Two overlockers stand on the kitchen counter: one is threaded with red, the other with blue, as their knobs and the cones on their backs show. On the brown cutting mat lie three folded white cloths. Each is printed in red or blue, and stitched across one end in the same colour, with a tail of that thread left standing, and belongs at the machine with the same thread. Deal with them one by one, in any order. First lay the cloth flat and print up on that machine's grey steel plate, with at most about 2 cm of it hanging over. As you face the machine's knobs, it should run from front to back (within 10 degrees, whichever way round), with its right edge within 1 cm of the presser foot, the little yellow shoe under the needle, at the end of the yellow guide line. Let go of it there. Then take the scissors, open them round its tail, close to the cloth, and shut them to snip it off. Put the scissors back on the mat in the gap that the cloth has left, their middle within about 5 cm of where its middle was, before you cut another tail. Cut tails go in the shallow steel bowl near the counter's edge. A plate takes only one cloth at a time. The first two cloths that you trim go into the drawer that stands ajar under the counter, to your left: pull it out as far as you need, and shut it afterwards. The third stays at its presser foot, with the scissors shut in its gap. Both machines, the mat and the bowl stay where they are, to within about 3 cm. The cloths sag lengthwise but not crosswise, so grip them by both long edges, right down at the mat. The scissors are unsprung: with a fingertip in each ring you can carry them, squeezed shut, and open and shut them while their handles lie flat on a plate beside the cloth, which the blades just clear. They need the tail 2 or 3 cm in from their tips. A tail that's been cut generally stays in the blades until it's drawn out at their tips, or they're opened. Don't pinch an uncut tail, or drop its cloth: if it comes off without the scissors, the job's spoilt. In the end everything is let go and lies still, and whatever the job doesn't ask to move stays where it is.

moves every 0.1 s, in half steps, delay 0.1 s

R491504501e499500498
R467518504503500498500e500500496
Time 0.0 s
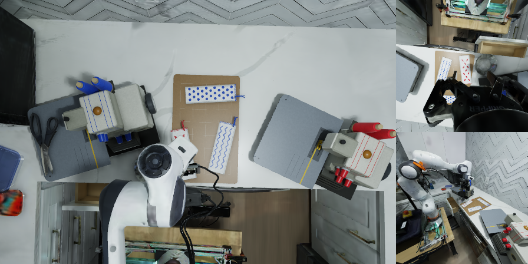C587 R485737229506598483400505494088e474658122

R431538507507502496500e498500489
R387560507513504494500e498500482
R348580498518504491500e499500475
R319596481524506492500e501500467
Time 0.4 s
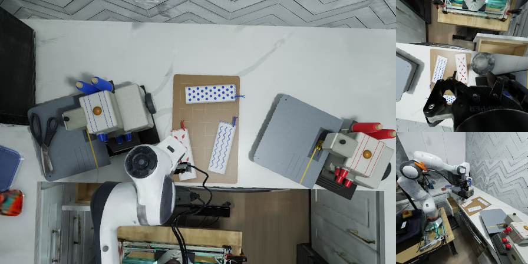C587 R475743231508599486400507494088e474658121

R302604458526508493500e504502457
R299608430528508496500e511502449
R307606405531508500500e516504443
R321602385531508504500e524504440
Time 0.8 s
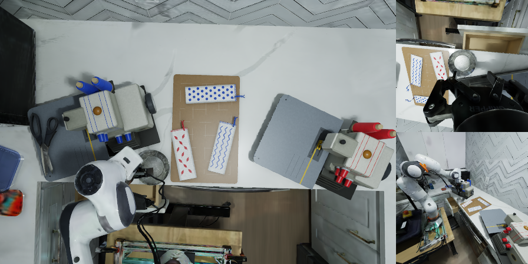C587 R444759226510599496401510497088e474658119

R343596372531508509500e529504440
R370586366530508510500e535506443
R398574370526508512500e536506447
R423560383522506512500e535506455
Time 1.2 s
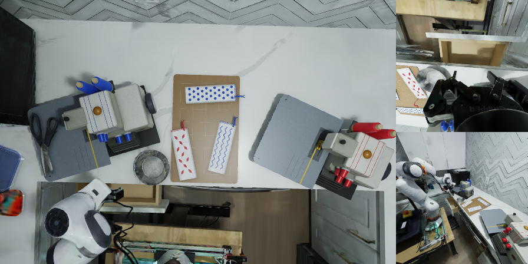C587 R417775208506599508400506500088e476659115

R449544407517506513500e532506461
R473526437512504509500e528506469
R491508466510504505500e521504477
R499498487508504502500
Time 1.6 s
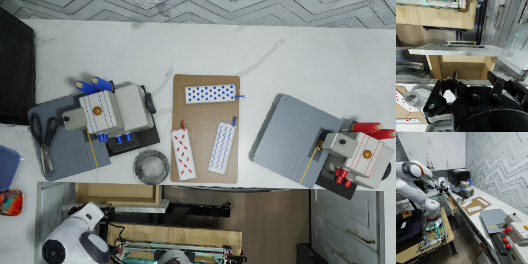C587 R408783194501599514400501502088e478659111

R501492497507502503500
R502492499506502501500
R502494499
R502494499
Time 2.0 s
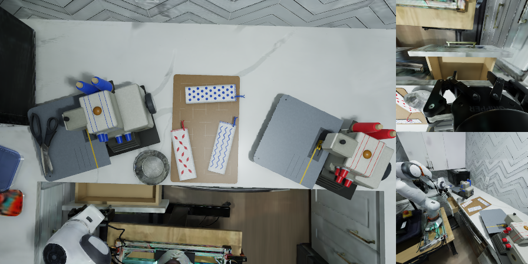C587 R408783193501599516400500503088e479659110

R502494499
R502496499
hold
hold
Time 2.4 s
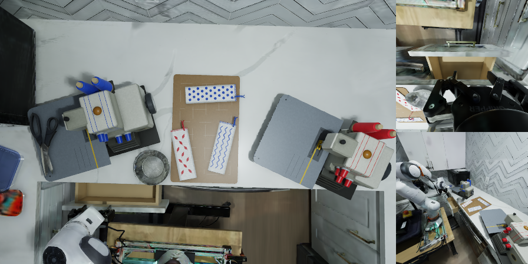C587 R408783193501598517400500504088e480659109

hold
hold
hold
hold
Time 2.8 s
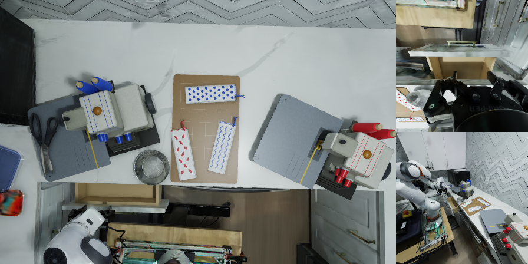C587 R408782193500598518400500504088e481659109

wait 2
R498524501
R498548501
R500584500
R501610502
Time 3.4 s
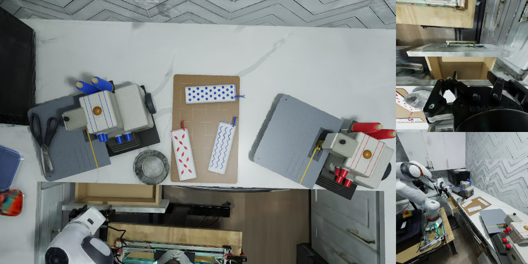C587 R408785193500598518400499503088e479659111

R500622504
R499626506
R495610503
R492596503
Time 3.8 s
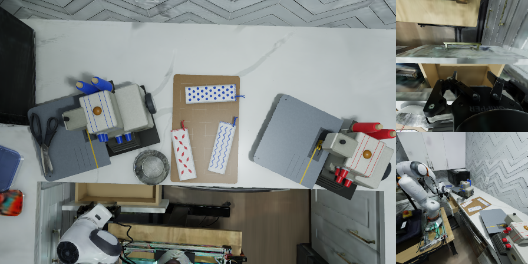C587 R409801193500598519400500503088e471658121

R490566495
R488540489
R487520482
R488510472
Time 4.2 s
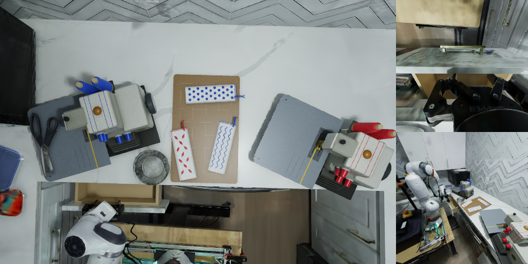C587 R409810192500598518400499503088e465659131

R488508454490500499500
R492508437484500501500
R493506417474500500500
R498504402467498499500
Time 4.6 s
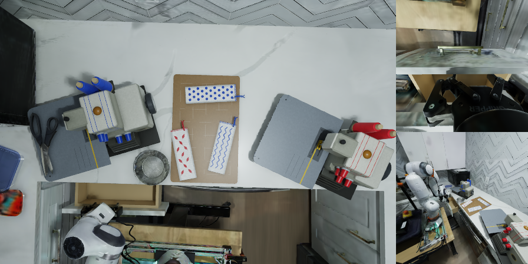C587 R407811188499599515400498504088e464660131

R503502406472498496500
R507498416479498497500
R507498432486498497500
R510496444491498496500
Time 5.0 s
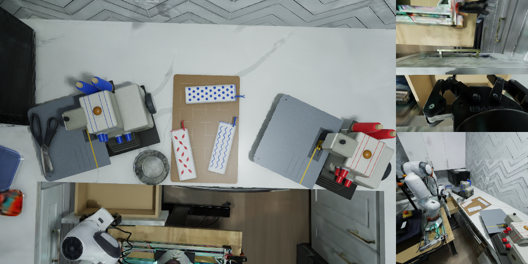C587 R406812177499600504400499504088e465659128

R511496460493500497500
R511494472493500497500
R511494479493500497500
R510496482
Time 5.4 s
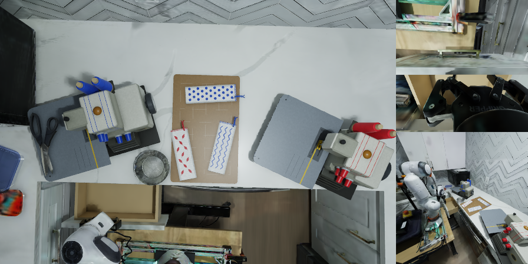C587 R406812174499600502400499504088e466659127

R510496482493500497500
R510496482494500499500
R508496483
R506496487
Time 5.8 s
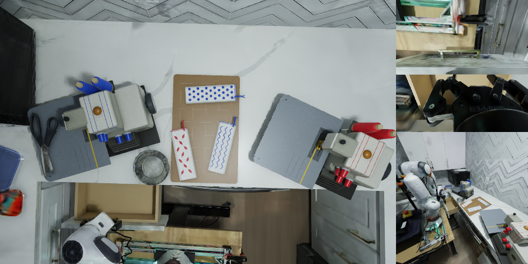C587 R406811173499600501400499504088e467659126

R504498491
R502500496
hold
hold
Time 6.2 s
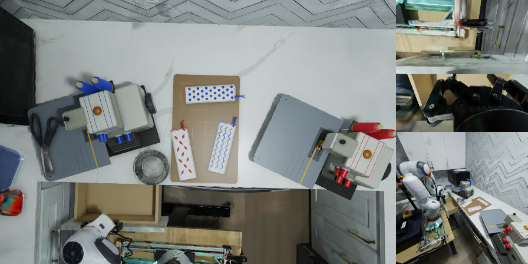C587 R407811171499600500400499504088e468659124

hold
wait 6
R499490522
R499478540
R499446548
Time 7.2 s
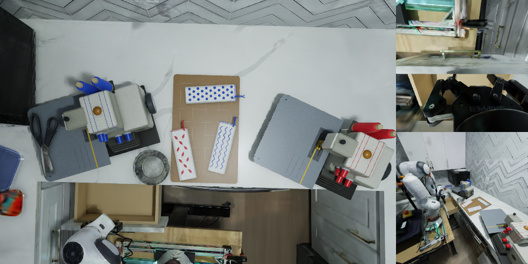C587 R407811171499600500400499504088e468659124

R498414550
R501372551500498500500
R507338550503496501500
R529332562504486502500
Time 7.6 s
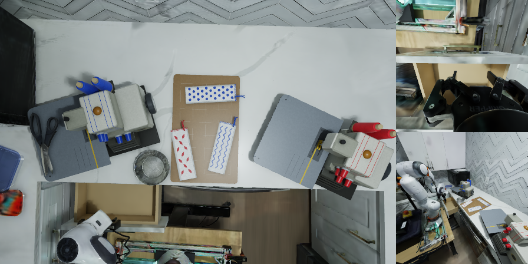C587 R407802176501600499400501503088e473659119

R549338575502478503500
R583370599502466503500
R607400620501456502500
R627426636502448499500
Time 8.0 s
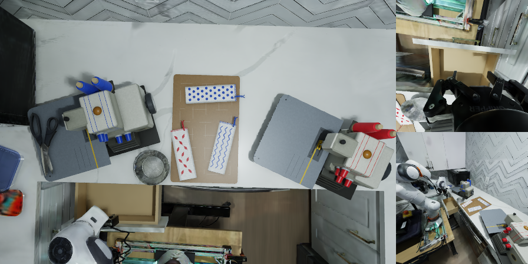C587 R413780185499600499400499491088e485660107

R635442642502444496500
R637448645502442496500
R637448648501442494500
R638450650501440494500
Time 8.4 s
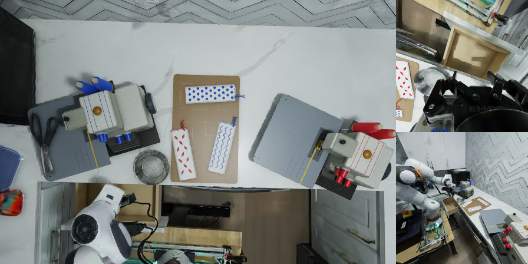C587 R431771203497600500407497464088e489661107

R638452654500440493500
R642458657502442492500
R644464660501444490500
R648470662500444488500
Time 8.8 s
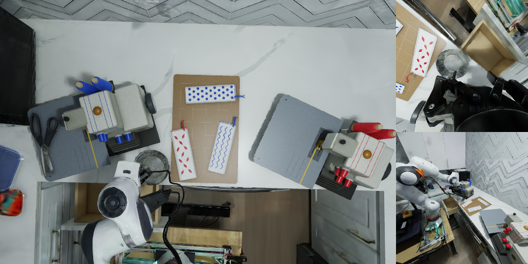C587 R448764221495600500422496437088e489660113

R649474664500446488500
R651480668499446487500
R648486667500448488500
R645492669498450489500
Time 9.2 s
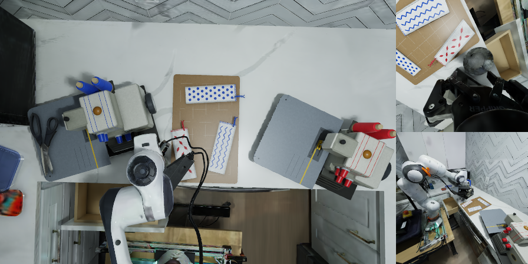C587 R467760241495600501443498418088e485659126

R643496670498452489500
R647498672498454489500
R650502673497454488500
R652504674497454488500
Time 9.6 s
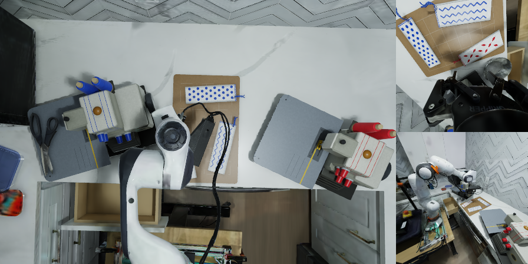C587 R483758261494600501465499406088e477662144

R654504673499454487500
R647504665499456487500
R638504654497460488500
R617504632497466488500
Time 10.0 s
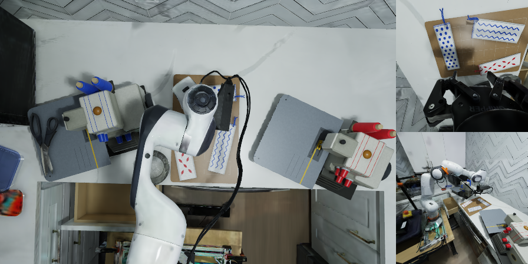C587 R501759282495600501487500401088e473672166

R604504614498472489500
R581502589498478489500
R565500568499484491500
R550498547499492491500
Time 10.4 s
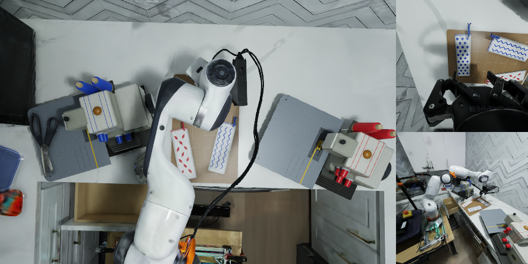C587 R512760295496600500501500400088e476684181

R541496531499496491500
R534494521499500491500
R533494515500500493500
R533496512500500493500
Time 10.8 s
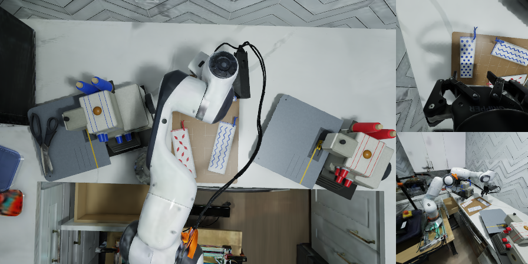C587 R513760299497600499504500400088e478689185

R534496509500502493500
R531498509500502493500
R522500505
R514500503
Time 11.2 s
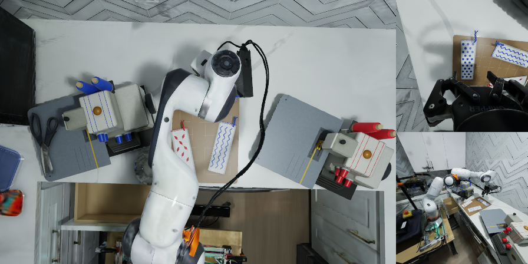C587 R516759300498600500504500400088e479690186

R507498500
R503498498
R502496496
R503498493
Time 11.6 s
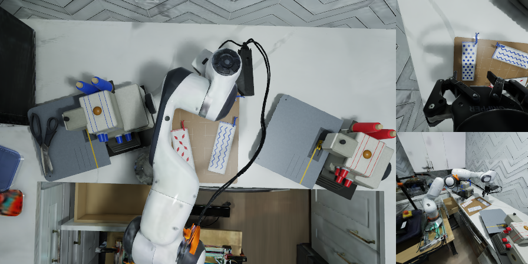C587 R517760301499600500504500400088e479691187

R501498494
R500500496
R497500495
R498500497
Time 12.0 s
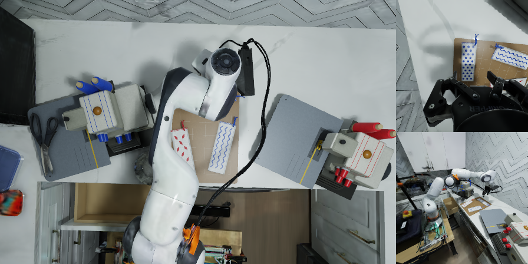C587 R517759301500600500504500400088e479691187

R498502497
R498502497
R498502497
R498522497
R498542497
R498572497
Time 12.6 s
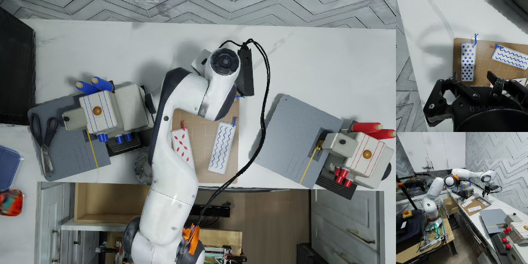C587 R517760300500600499504499400088e479691187

R499596503
R497608507
R496610509
R495594510
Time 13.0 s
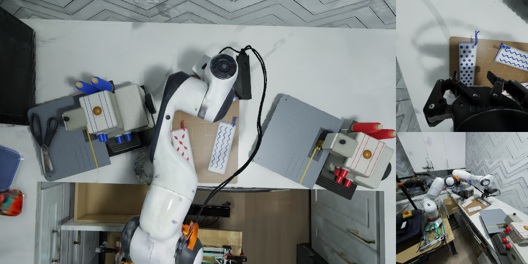C587 R518773298501600497503497400088e477692187

R496574512506496501500
R496550512507496503500
R495534515507496503500
R495526515507496503500
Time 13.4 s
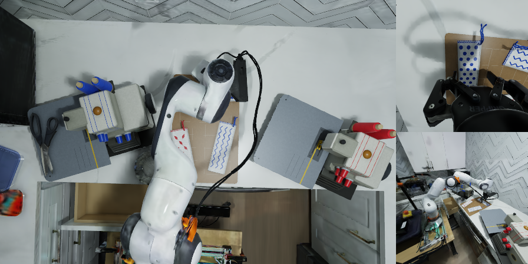C587 R517784298501600496503496400088e477694189

R495522515507498503500
R498518515507498503500
R498514515507498503500
R498510515508498505500
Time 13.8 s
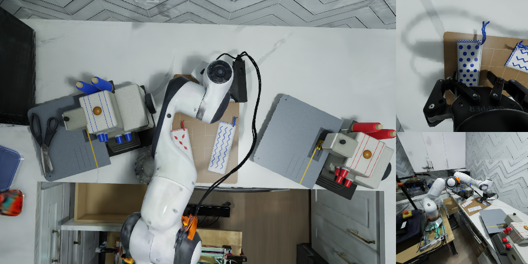C587 R517786298501600496503496400088e477695189

R496506517508498505500
R496506517508498505500
R497506514505498504500
R498504508
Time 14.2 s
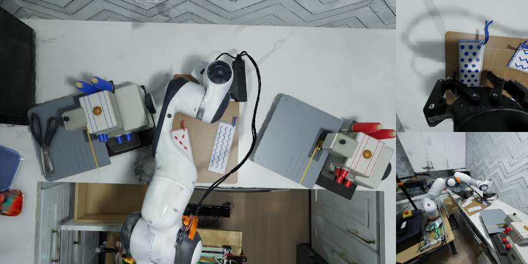C587 R517787299501600498504498400088e477695190

R499502506
R498500504
R498500504
R497498502
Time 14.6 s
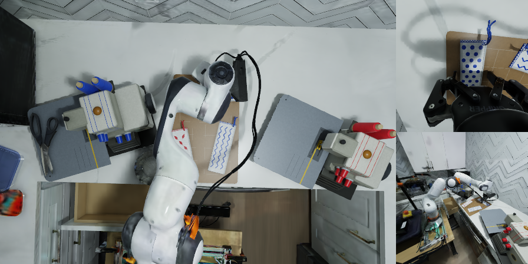C587 R517788300500600499504499400088e478695190

hold
hold
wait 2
R501498502500500500460
R501498502500500500460
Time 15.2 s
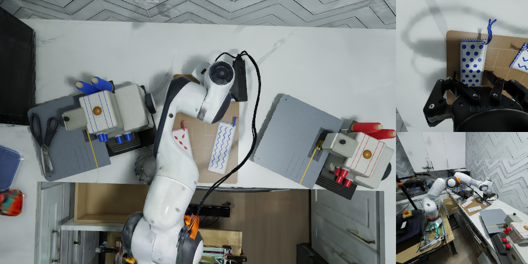C587 R517788300500600499504499400087e478695190

R501498502500500500460
R500498500500500500460
R500498500500500500460
R500498500500500500460
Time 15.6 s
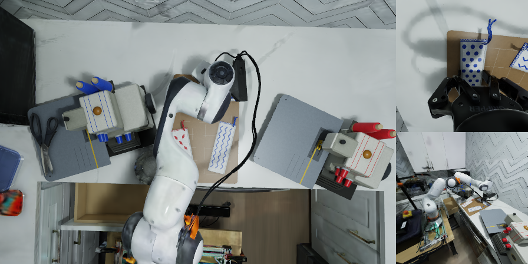C587 R517788300500600499504499400066e478695190

R500474500500500500460
R500450500
R500408496
R499374487
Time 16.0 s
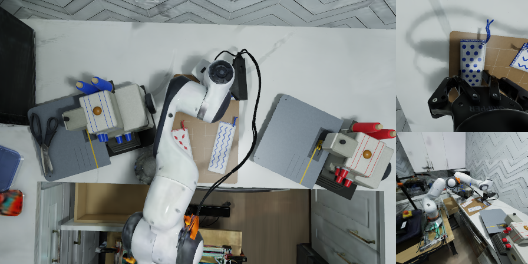C587 R517785301500600501505501400066e478694189

R495346465
R493332448
R486332417495504496490
R477338394494506494490
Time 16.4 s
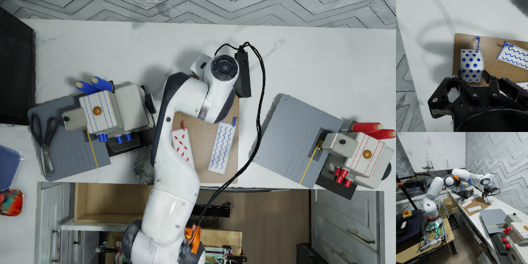C587 R515764300498600502507502400066e479688184

R459350373492512495490
R444364353492518498490
R426382339492528498490
R416398331492536498490
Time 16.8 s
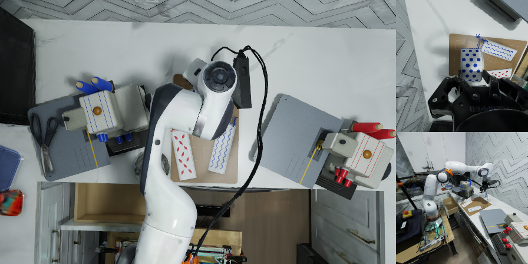C587 R510739288499600502503502400066e477675171

R401424321494548499490
R390444319494558499490
R378472319494568499490
R368492321494576499490
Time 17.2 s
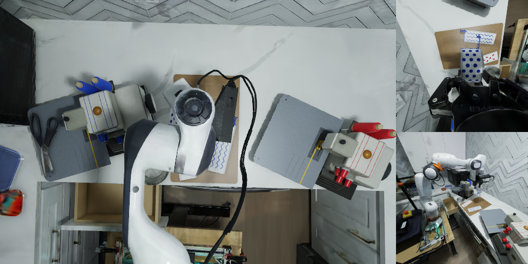C587 R496724269499600501480501402066e477664150

R364508323496582498490
R366516326496586498490
R371520330498588497490
R374518335499588494490
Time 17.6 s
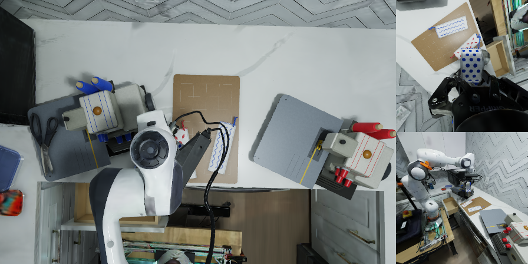C587 R474722248497600499444498418066e480659128

R372518351500584493490
R368518363501582490490
R357516391500572493490
R346516414501564494490
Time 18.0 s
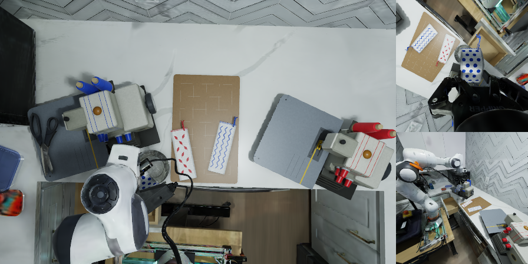C587 R452722229498600500416498446066e482659113

R336516451501550497490
R330516481501540497490
R327518518499528498490
R326518546498520497490
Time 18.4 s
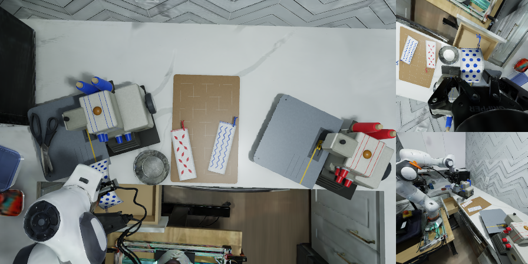C587 R426723220499600501406499466066e479659112

R334532577496512498490
R338548596496510498490
R368574610496508498490
R394594618495508496490
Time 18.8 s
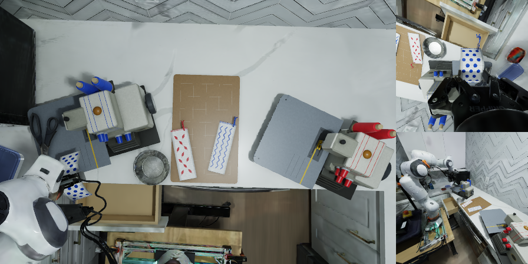C587 R402727227498600501405498470066e471659126

R434596607497506495490
R463590596500506493490
R485566571503506493490
R499542552505506492490
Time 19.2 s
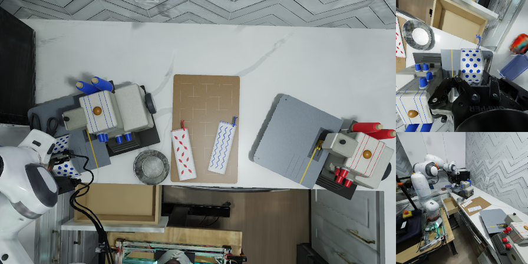C587 R391741241496600498404496471066e462662143

R508518532505506492490
R510504520505504492490
R510500513505504492490
R511500510505504492490
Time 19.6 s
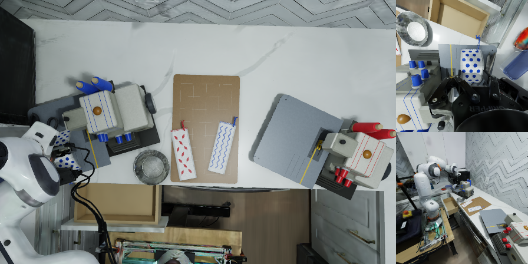C587 R390745245496600498404496472066e460664148

R512504509505504492490
R512504509504504491490
R510504505505504492490
R506504501501502494490
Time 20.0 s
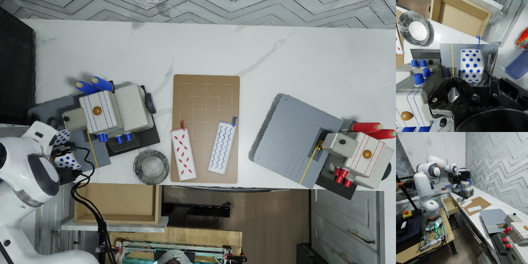C587 R391745246498600499404498472066e460664148

hold
hold
hold
hold
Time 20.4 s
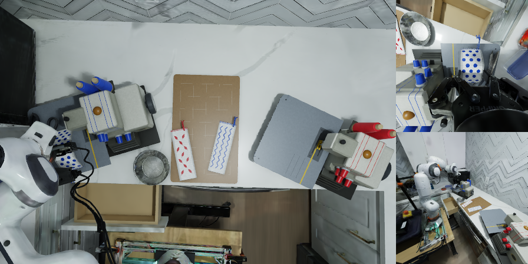C587 R391745246500600500404500473066e460664148

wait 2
R508522509
R514544519
R520572528
R521592534
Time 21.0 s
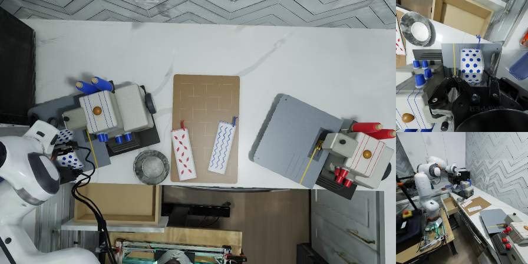C587 R392748247500600499403500474066e459665149

R518598529
R517596520504496502490
R515574512504494502490
R512554504504494502490
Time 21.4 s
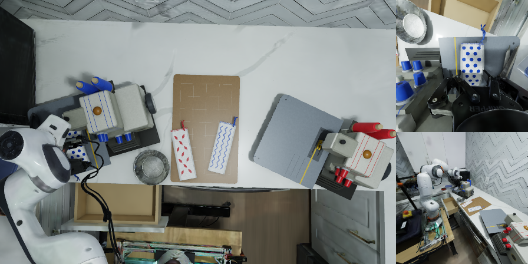C587 R394761252501600498403501475066e457667154

R510528501503494505490
R509512499503494505490
R509504499503494505490
R509502499503494505490
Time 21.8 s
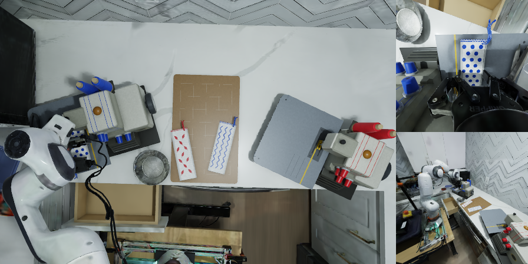C587 R394766252502600499403501475066e457668155

R509502499503494505490
R508502497502494503490
R508502495
R506500491
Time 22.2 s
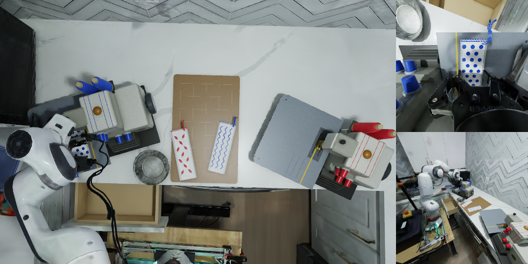C587 R395766253501600500404501473066e457668155

R504500491
R499500491
R497500492
R495500496
